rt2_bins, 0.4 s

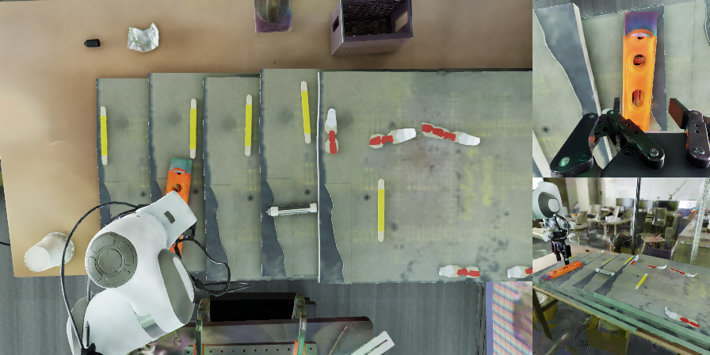R 465 194 97, -1 -2 -100, 12 99 -2, 67. Camera 614 9 1046, -6 -1 -100, 2 -100 1

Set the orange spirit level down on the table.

0 129 124 121 128 128 128 59
